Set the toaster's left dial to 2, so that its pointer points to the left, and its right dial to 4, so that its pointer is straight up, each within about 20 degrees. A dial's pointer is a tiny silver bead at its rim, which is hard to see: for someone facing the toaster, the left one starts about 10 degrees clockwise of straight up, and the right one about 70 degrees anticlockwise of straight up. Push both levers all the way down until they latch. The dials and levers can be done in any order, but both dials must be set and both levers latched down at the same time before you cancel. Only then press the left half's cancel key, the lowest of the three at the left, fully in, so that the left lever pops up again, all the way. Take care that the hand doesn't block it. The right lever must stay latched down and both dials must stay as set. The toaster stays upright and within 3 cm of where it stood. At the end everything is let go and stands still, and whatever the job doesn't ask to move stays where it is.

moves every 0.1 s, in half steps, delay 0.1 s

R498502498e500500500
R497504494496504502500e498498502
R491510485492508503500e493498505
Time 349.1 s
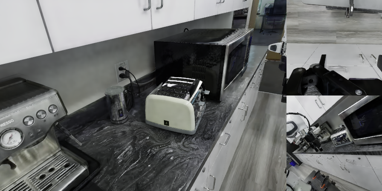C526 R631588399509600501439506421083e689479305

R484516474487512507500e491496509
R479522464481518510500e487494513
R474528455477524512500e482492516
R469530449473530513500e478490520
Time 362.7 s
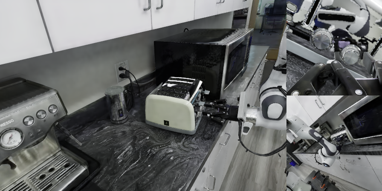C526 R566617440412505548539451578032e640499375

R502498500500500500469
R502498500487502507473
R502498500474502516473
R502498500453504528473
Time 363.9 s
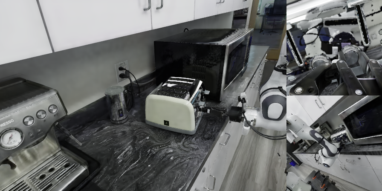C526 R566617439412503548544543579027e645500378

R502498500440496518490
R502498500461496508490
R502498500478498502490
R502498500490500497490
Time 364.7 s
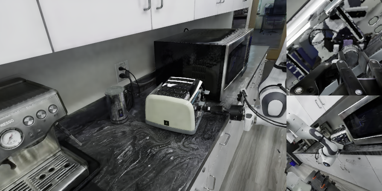C526 R566617439411507545538565566028e647499378

hold
hold
hold
hold
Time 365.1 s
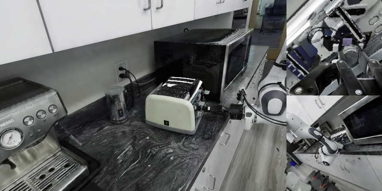C526 R566617439411509544539565565027e647498377

hold
hold
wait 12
R504498500502502502517
R506498499502502502517
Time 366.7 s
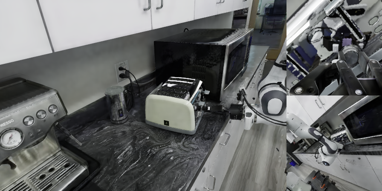C526 R566617439411509545539565565027e648497377

R517496492502500502517
R526500484502498500510
R535496475509496491500
R541492468518494484500
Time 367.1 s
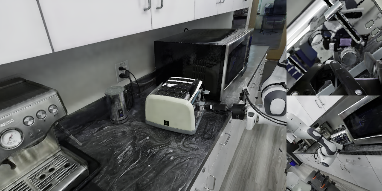C526 R570616439412508547540566564045e649496376

R540470464533490471460
R536452461542486462460
R525428468549484455460
R516410476553482449469
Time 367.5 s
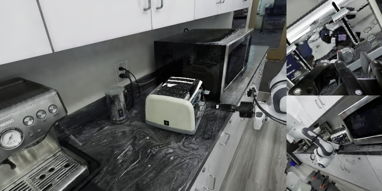C526 R576612437413511548546551572027e651491370

R501398488553482447478
R492394497551484449488
R478408516545484456500
R469426533538486464500
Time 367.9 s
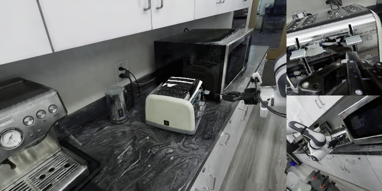C526 R578594438415519548551517584001e656480352

R462460542527488473500
R455490550518490478500
R458516542510490483500
R460532534505490486500
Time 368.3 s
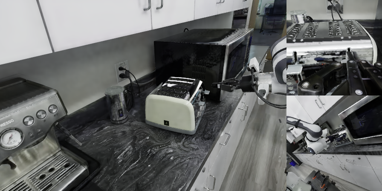C526 R575586443415520550551504586001e657478346

R467538525503492488500
R472538519501492488500
R474534516501492488500
R477528514501492488500
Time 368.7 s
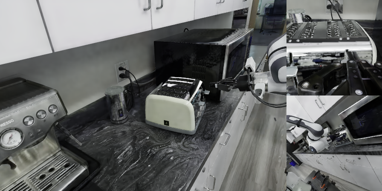C526 R574587444415521549551503586001e656479347

R477526512503492490500
R477526510503492490500
R479524510501492492500
R485518511501494494500
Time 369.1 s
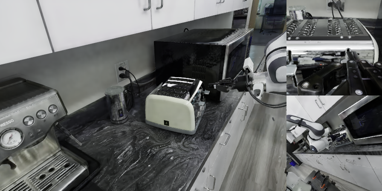C526 R572589445415523547549501587001e655479349

R493510509
R499502506
R504498500
R504494496
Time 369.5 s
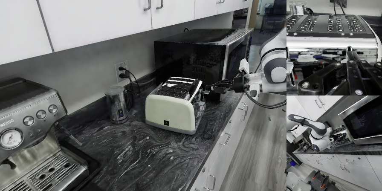C526 R571591446415525546547500588001e654481352

R504494496
R503494494
R503494494
R503494494
R503494494
R503494494
R503494494
R503496494
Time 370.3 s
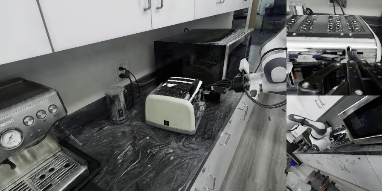C526 R571591447415524546547500588001e654480352

R503498494
R502500496
hold
hold
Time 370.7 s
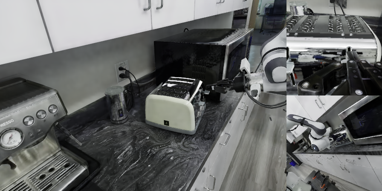C526 R571590446415524546547500588001e654480351

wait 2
R500510502
R500522502
R500542502
R500558502
R500574504
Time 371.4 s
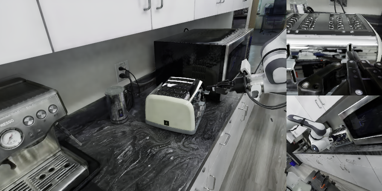C526 R572593445415525546547500588001e654481353

R499582508
R499586508
R501588508
R501582510
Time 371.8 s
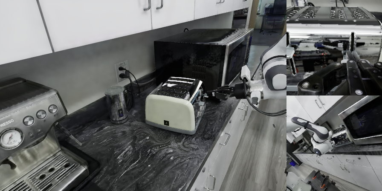C526 R572600444414523545546500589001e652483358

R501576512
R499566514
R499558514
R499548514
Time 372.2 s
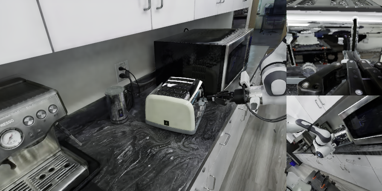C526 R572606444414524545546500589001e650486362

R499542514
R499536514
R499534514
R499532514
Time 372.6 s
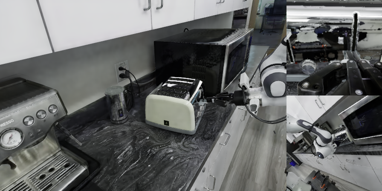C526 R572607444414524545546500589001e650486363

R499530514
R499528514
R499522512
R501522508
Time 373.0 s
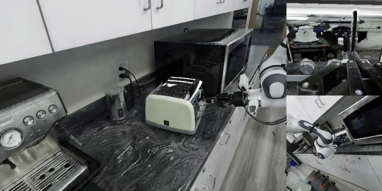C526 R572608445414523545547500588001e649487364

R503522506
R503522506
R503522506
R502502504
R502480502
R495452487498500498500
R489424473498498498500
R477400449498494498500
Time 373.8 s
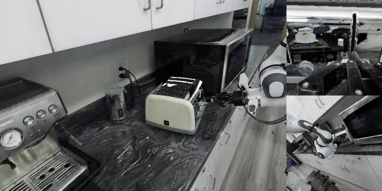C526 R571605445414523546547499588001e650486361

R467384426496492500500
R459392408496490500500
R454404395496490500500
R456434393496490500500
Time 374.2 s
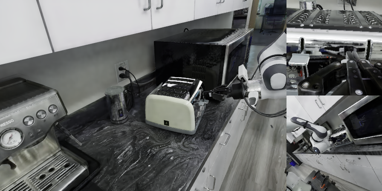C526 R564593436412524541542499591001e652481351

R460458396496492500500
R470482413
R479498430
R490514455
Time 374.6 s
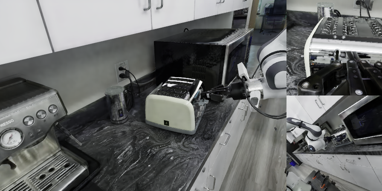C526 R557590423410524537538500593001e653478344

R497528472
R502540484
R501550492
R498558496
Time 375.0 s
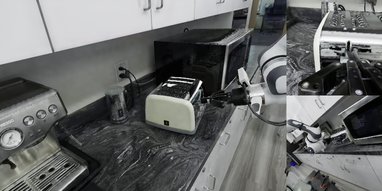C526 R557595419411525537538500592001e651479345

R502570496
R504574496
R506574499
R504566500
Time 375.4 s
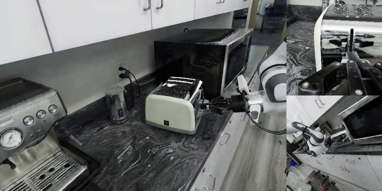C526 R557603418410524537538500592001e648482351

R504558502
R504546502
R504538502
R504528502
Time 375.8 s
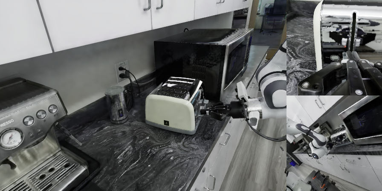C526 R557608418410523537538500592001e646484356

R504522502
R504522502
R504522502
R504522502
R504522502
R504522502
R504522502
R506510499
R506496497
R518484482
R529470467
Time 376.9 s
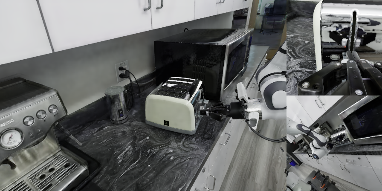C526 R557608418410523537538500593001e646484356

R538492441
R542518420497502494500
R534544423495500489500
R520554438497500490500
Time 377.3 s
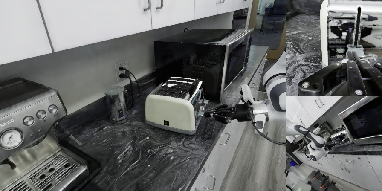C526 R562612410411527537538500592001e646483354

R497548470499500494500
R481550492498500496500
R463538510
R449528523
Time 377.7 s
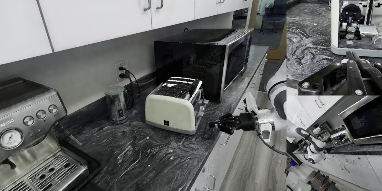C526 R563619406412531536538500592001e644485356

R445514527
R445508525
R456502520
R464500515
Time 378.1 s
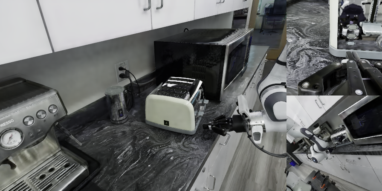C526 R557622410412530536538501592001e641488361

R477498510
R483496504
R488496503
R488496501
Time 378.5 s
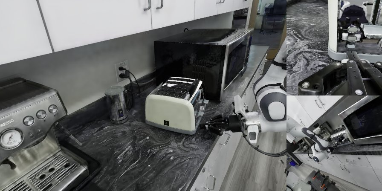C526 R555622411412530536538501592001e640489362

R488494501
R488494501
R490494501
R494496501
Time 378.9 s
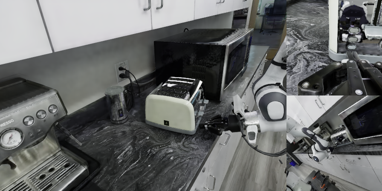C526 R554622411412531536538500592001e640489362

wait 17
R500498500
R498498502
R496500504
R491500505
R491500505
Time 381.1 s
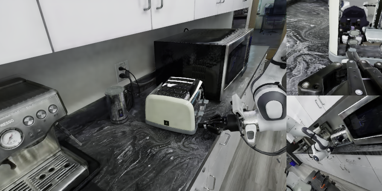C526 R553621412412531537538500592001e639489362

R489500505
R487502507
R485502507
R483502506
R483502504
R481504504
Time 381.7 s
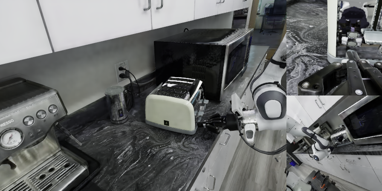C526 R553621412412531537539500592001e639489362

R480502504
R480502504
R481502504
R481502504
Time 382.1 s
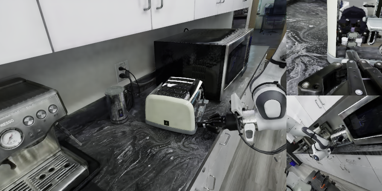C526 R553621412412531537539500592001e639489362

R481502504
R484502502
R484502502
R484502502
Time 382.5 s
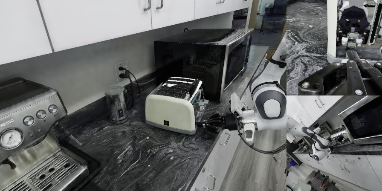C526 R552621413412531537539500592001e639489362

R484502502
R494502499
R503502494
R529496489500500502540
R556488485502500504540
R589470493503502510540
R614452503507504515540
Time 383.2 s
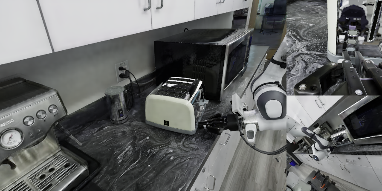C526 R556621412413531538539500592022e641488361

R621440514508504517540
R615434517506504519540
R588440509504502517540
R564450500502500516536
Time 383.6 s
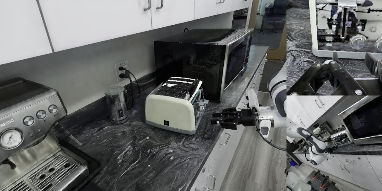C526 R572615418413524542543497590057e648485359

R537464490499498512527
R520476482497496510518
R512484481495496508509
R508486481495496508500
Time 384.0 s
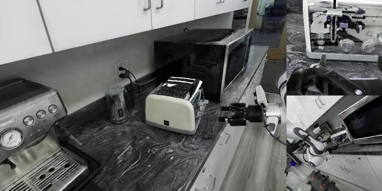C526 R575612418412521543544497590084e651484358

R510488483495496508500
R508488483497496508500
R509490487497498506500
R509494493
